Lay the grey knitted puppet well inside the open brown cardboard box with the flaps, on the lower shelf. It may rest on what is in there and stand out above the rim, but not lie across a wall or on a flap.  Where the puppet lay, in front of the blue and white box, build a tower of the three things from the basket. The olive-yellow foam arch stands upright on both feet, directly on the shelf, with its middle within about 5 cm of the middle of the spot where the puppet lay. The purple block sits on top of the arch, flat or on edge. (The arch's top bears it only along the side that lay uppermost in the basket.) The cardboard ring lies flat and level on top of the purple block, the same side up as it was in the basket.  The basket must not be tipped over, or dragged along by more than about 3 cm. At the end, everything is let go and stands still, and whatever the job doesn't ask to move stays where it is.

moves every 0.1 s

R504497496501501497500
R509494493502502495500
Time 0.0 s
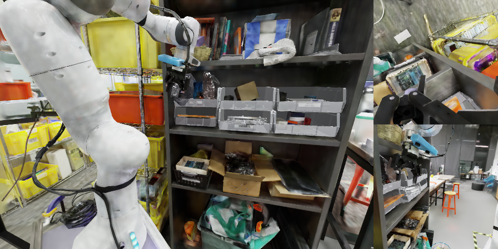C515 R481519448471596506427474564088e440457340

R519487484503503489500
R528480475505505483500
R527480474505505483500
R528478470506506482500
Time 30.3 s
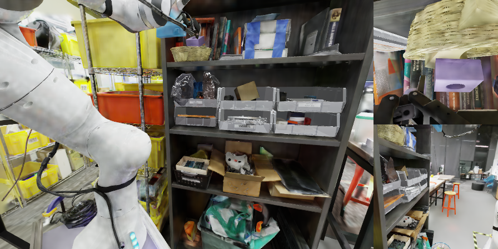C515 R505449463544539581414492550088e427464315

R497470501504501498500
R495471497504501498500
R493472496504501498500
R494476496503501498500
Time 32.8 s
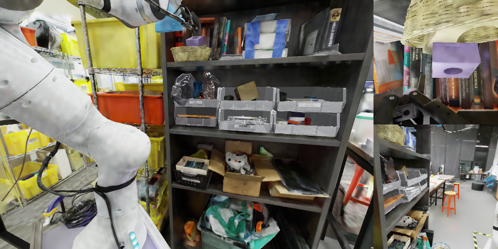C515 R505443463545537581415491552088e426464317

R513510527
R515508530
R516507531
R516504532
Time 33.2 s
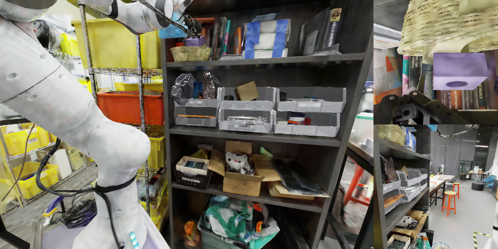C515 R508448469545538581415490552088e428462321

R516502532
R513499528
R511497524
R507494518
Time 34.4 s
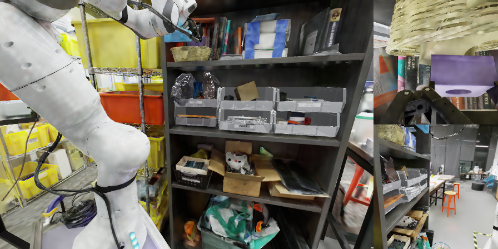C515 R512448477545536582415490552067e432459328

R499470496500500500485
R498472494500500500485
R498483494498500500485
R499495495
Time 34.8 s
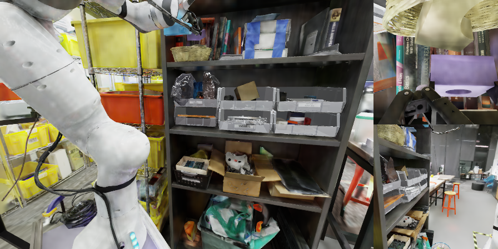C515 R512440477546534582415489552067e432459329

R500502496497500501490
R500504496497500501490
R500504496497500501490
R500502495
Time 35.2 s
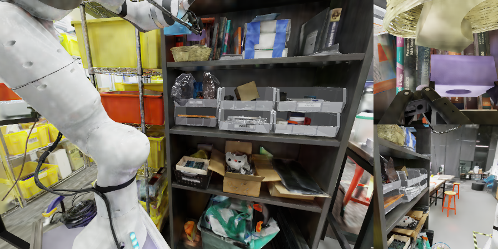C515 R512441477545535582415490552067e432459329

R500501496
R500500496
R500500497
R499500497
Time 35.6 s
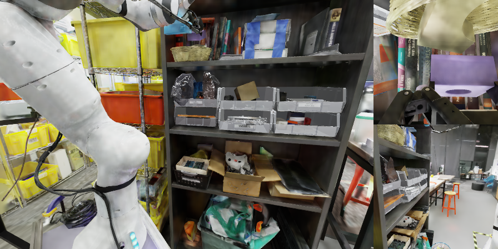C515 R512441477546536581415490552067e432459329

R498500498
R498501498
R498501499
R498502499
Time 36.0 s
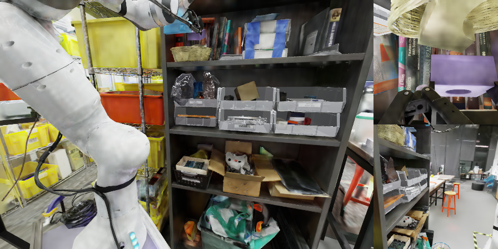C515 R512440476546536581415490552067e432459329

R499502500
R499502500
R499502500
R499502500
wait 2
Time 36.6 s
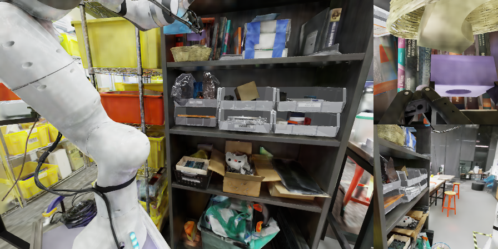C515 R512441476545536581415490552067e432459328

hold
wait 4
R507500498498499500490
R514501495497498500490
R527502491493496501490
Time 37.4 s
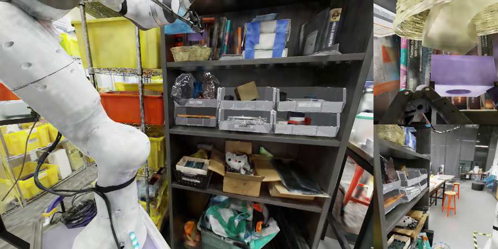C515 R514442475545538581415491552067e433459328

R537502489491493502490
R540499491490492502490
R542497494490491503490
R543496497490490503490
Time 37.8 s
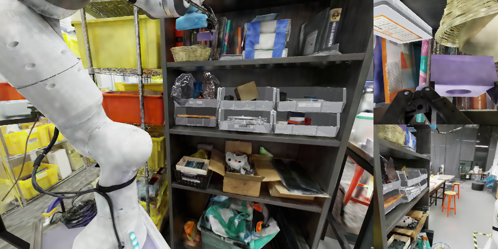C515 R526444467540547578412495548067e439458327

R543496499489490503490
R533494504492492502490
R533496505492492502490
R534499505491491502490
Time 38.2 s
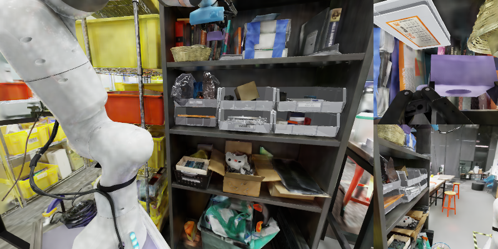C515 R538445463534556575409498542067e446457331

R538501503490490502490
R539510504491490502490
R535518507491491501490
R528522511492492501490
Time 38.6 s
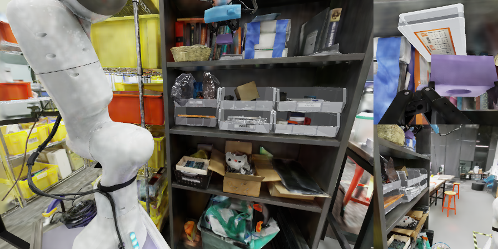C515 R549451460527565571406501535067e451457337

R520517513494493501490
R513514513497495501490
R509512512498496501490
R506511511499496501490
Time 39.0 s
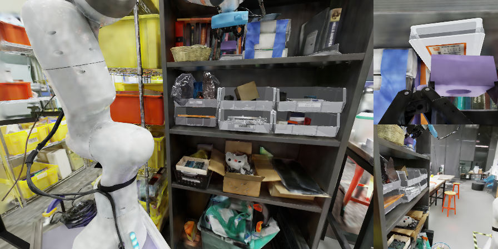C515 R553458461525569568405502532067e454456341

R504510510499496501490
R503508509500497501490
R502507508500497501490
R502507508501497501490
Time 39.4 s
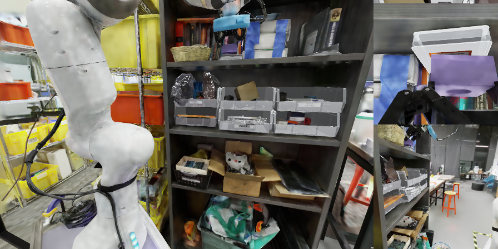C515 R555461461524570567405503531067e455456342

R501508507501497501490
R502508507501497502490
R501506507
R501502508
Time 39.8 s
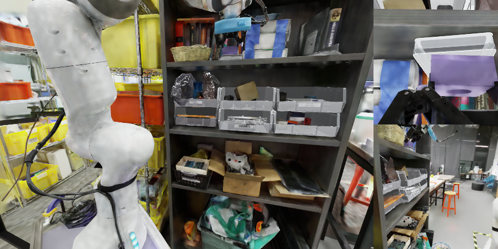C515 R555463461523571567404503529067e455456342

R499500508
R499499508
R499499508
R499499508501499501522
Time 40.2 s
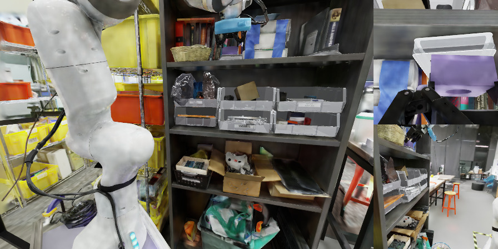C515 R555463461522570568404502529067e455456343

R500499507501499501522
R500499506500499500522
R501498504500500500514
R502497502500500499505
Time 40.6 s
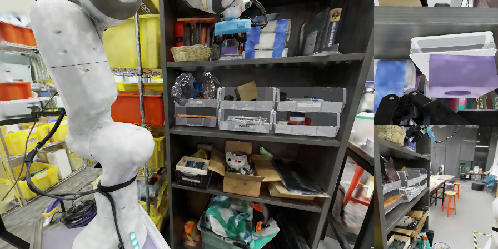C515 R555464463521570568404501528088e456456343

R501496500
R501497499
hold
hold
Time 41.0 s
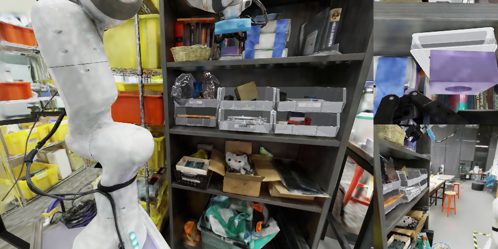C515 R555463463521570568404502528088e456457344

hold
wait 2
R498492491
R495484482
R482469476500504501495
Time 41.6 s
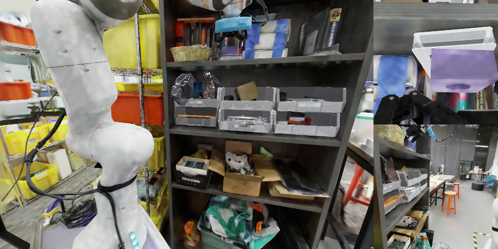C515 R555461462521570568404502528088e455456343

R470457472499508502495
R459458479499513504486
R454463489498516505491
R454471497498518505492
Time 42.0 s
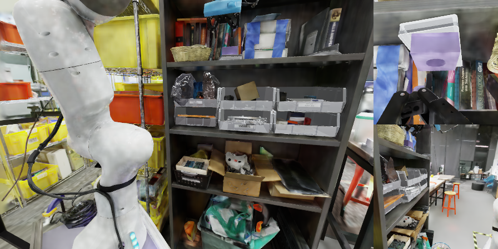C515 R544448457524571566407498536073e451456339

R466482500498515504500
R468488501498516503493
R467491500498516503493
R461490500498518504494
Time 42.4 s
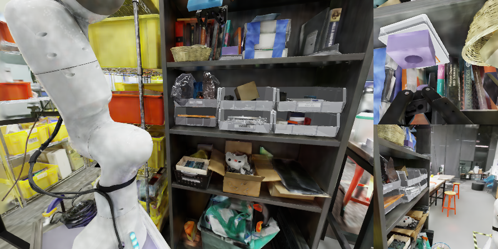C515 R532444459529573561412495548066e448456338

R467491499499515503500
R465492498499514502494
R464495498499515502494
R460496498499516502495
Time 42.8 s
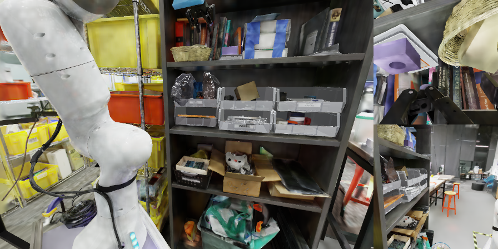C515 R521442461533575557418493557060e444456337

R464496499499514502500
R468496498499513501495
R475496497500512501495
R479497497500511500495
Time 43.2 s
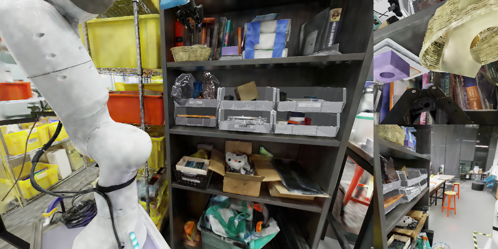C515 R510442463536577553424491564055e441457337

R482497497500510500500
R485497496500509500500
R488496496500508499500
R490496496500507499500
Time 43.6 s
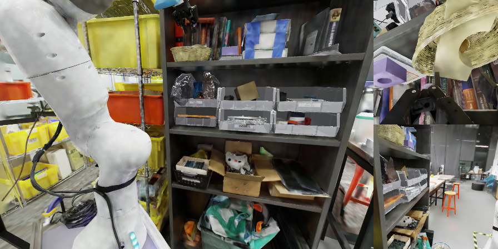C515 R505442463537578551428490568055e440457337

R491496496500507499500
R491496496500507499500
R491495496500507498500
R494495497500506498500
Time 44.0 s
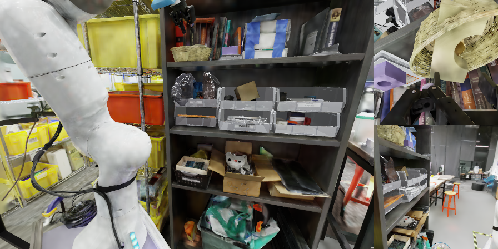C515 R502442463537579549430490570055e440457338

R496496497501505498500
R499496497501505498500
R501496496501504498500
R501496496501504498500
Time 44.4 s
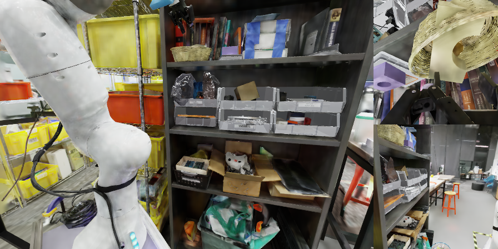C515 R502442463538579549430489571055e439457338

R500496496501504498500
R499497497500503498500
R499498498
hold
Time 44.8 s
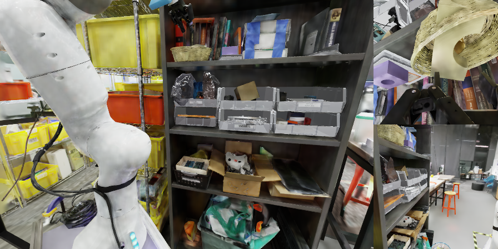C515 R502441463541578548432490573055e439457338

hold
hold
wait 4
R502503501500500502500
R504506502499500505500
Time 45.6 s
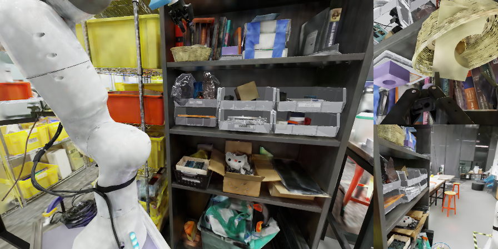C515 R502441462541578547433491573055e439457338

R509515505497499511500
R514522509496499518500
R517526514495498522500
R520528518495497524500
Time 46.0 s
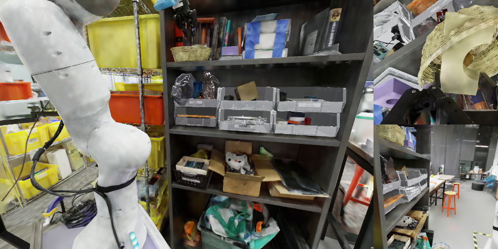C515 R505448461530586542436485576055e442456342

R516528521496496520500
R512527522497496515500
R506526521498496510500
R501526519498496506500
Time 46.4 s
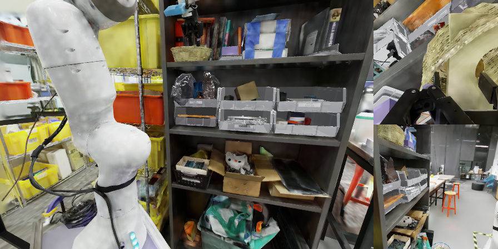C515 R510457465518591538439480577055e448456348

R498522516499496504500
R499526517499496504500
R499525517499496504500
R499525517499496504500
R499525517499496504500
R499525517499496504500
R499525517499496504461
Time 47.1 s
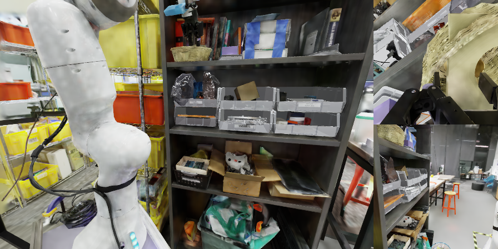C515 R510457465518591538439480577054e448456349

R499525517499496504461
R499525517499496504463
R497524518499496504473
R497516515500496503482
